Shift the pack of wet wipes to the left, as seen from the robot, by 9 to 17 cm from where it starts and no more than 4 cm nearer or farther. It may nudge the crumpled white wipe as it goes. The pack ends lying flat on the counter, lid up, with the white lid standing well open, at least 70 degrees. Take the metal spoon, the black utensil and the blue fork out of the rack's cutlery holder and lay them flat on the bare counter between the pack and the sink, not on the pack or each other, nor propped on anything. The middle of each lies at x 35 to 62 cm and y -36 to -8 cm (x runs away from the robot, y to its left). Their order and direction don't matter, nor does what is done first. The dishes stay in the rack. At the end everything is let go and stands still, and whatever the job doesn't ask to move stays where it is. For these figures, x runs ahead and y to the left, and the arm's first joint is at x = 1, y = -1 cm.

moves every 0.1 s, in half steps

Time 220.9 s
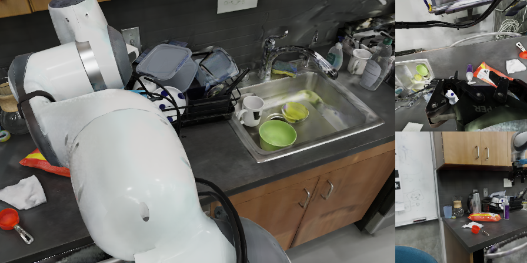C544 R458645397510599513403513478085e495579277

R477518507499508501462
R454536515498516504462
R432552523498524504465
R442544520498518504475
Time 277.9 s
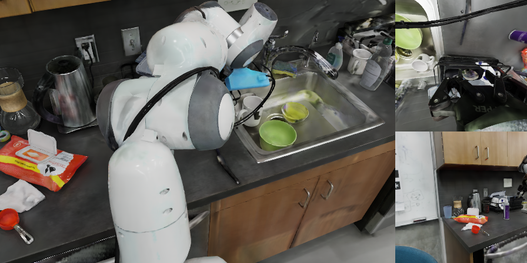C544 R513674473467592522412479457069e487588351

R506510519
R506508516
R508508515
R507506510
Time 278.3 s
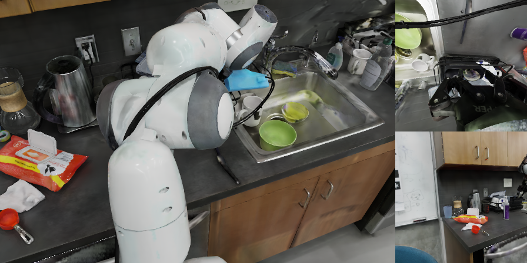C544 R513676475466591524412478458069e487589352

R507502507
R505498506
R503496506
R501496504
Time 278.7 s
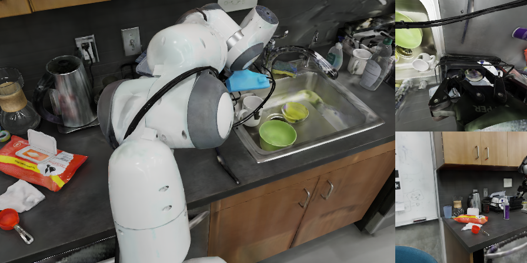C544 R514676475467591525412479457069e487589353

hold
hold
hold
hold
hold
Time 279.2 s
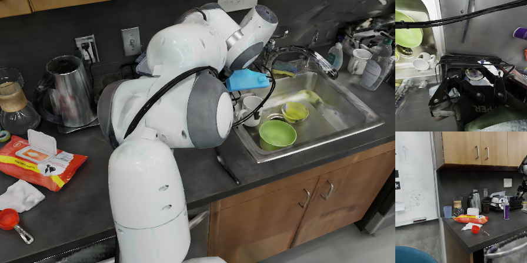C544 R514676476467591525412480457069e487590353

R500500497499498501460
R499498496499498501460
R497498497499500501460
R499498499499500501460
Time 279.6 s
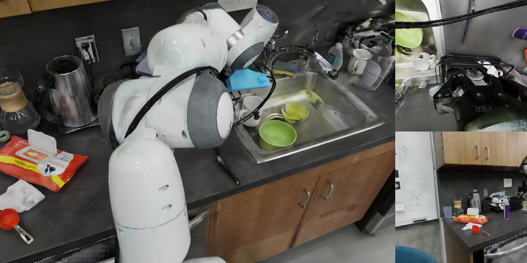C544 R514676476467591524412479457045e487590353

R499500499499500501460
R499500499499500501460
R499500499499500501460
R499500499499500501460
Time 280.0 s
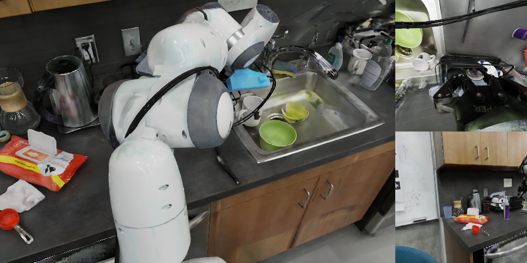C544 R514676476466591524412479457044e487590353

hold
hold
hold
hold
R499482499
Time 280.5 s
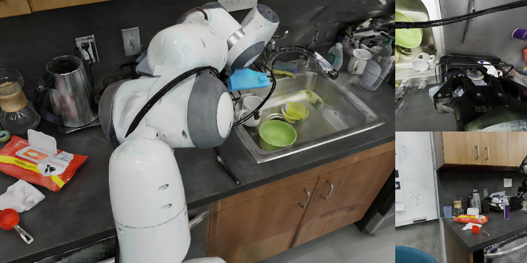C544 R514676476466591524412479457044e487590354

R497464497
R500442497
R503424494
R506398492
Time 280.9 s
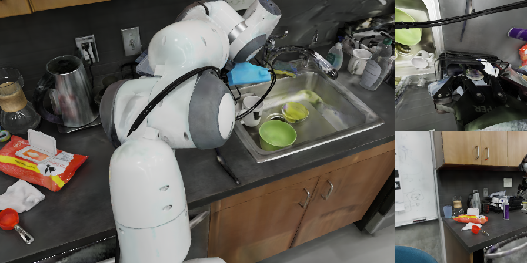C544 R513669476464590523413477455044e488589353

R508380488
R509366486
R511362485
R511402488499504496490
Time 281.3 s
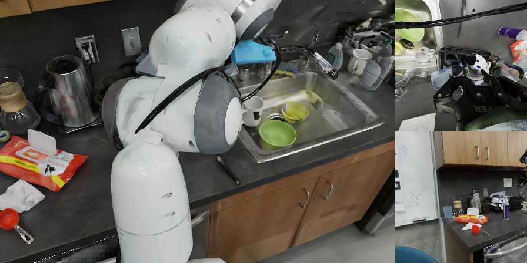C544 R513651475463590524414477455044e490587349

R510444491499504496490
R510482493497504494490
R507500496497506494490
R509504498497506494490
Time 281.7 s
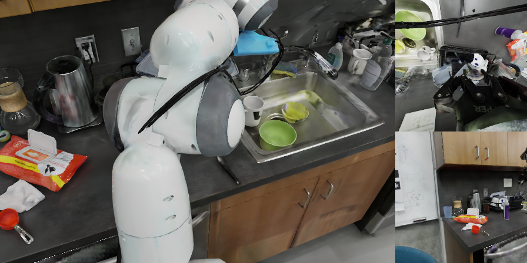C544 R514646474464590524414477455044e491586348

R507502499497504494490
R504502499
hold
hold
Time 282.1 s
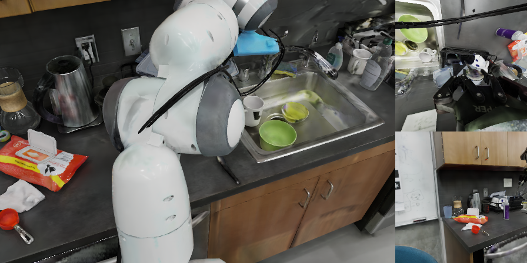C544 R515647474465591523413478456044e491586348

R500498503
R501496504
R501498501
hold
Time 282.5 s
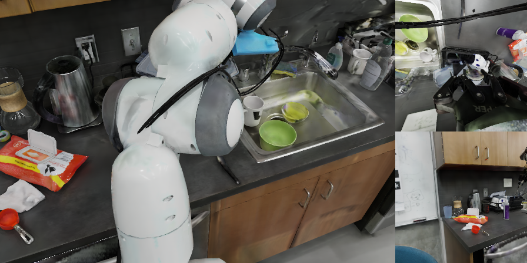C544 R515646474466591523412479457044e490586348

hold
hold
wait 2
R503504470508502500490
R509510441517502501490
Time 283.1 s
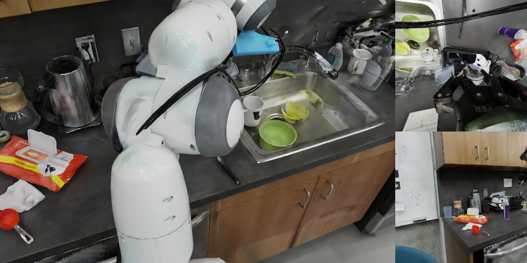C544 R516647474468591525411481458044e491585346

R508514410523502501490
R497510413518498505490
R488512400522496507490
R488516397524494505490
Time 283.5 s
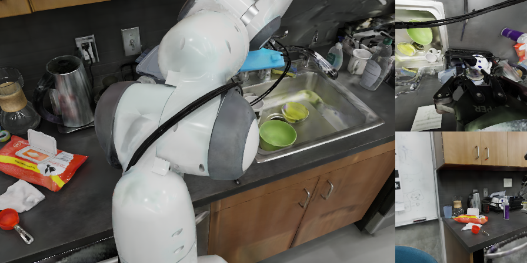C544 R519648465470589535410485459044e493579331

R490524390528494504490
R485518409522494504490
R473532419522494504490
R467546430524494503490
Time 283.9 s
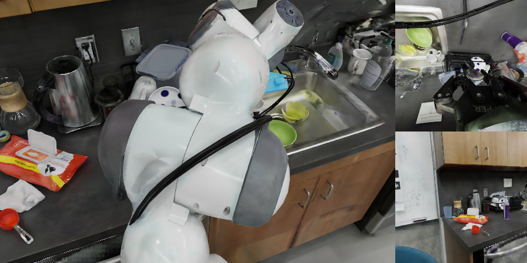C544 R519653453469585544410489458044e499575315

R464562433527494500490
R470548449521496500490
R465552464518496502490
R461554478518496502490
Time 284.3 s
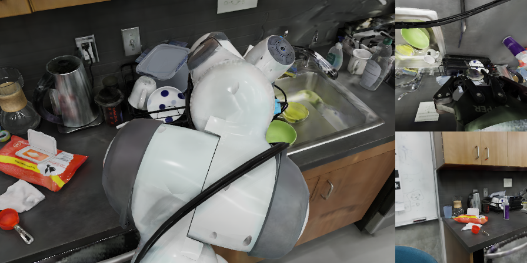C544 R515663446469581550410493457044e502575307

R460568488518496502490
R471554491514498501490
R476560495513498499490
R479564497514500498490
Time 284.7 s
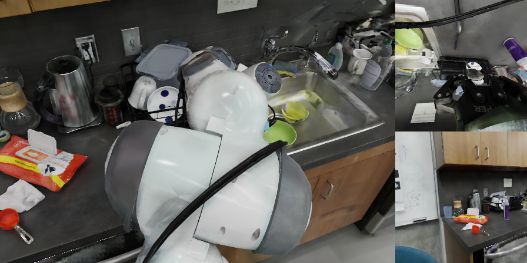C544 R509672445468577555410494457044e503575307

R477576499514500498490
R486562499511498498490
R486566502512498495490
R487568506513500494490
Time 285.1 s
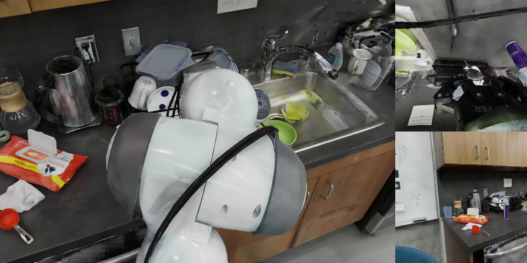C544 R505682443467574558410495456044e502575311

R488564508513500494490
R498570504509500492490
R511572503506500492490
R525572489505498493490
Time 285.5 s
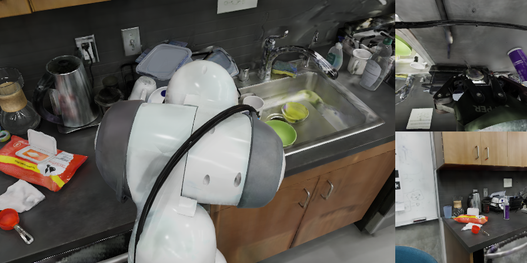C544 R502695441469573561410497457044e497576320

R532572476504498496490
R534560475506498497490
R531560472506498497490
R528556477506498497490
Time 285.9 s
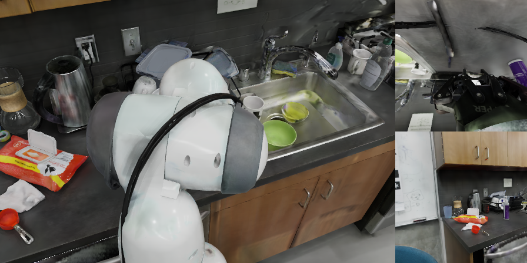C544 R505704436469573561410497457044e493577325

R525552483506498497490
R525546489504498496490
R523538493504498496490
R523530498506498497490
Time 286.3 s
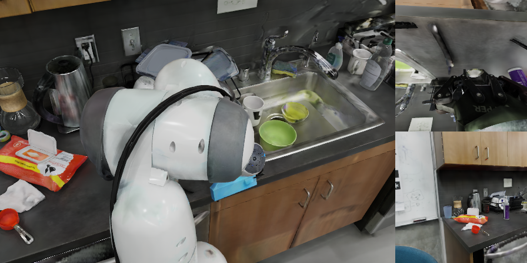C544 R506711433469573561410497457044e490578329

R521524503506498497490
R520522504506498497490
R520520504506498497490
R518520505506500497490
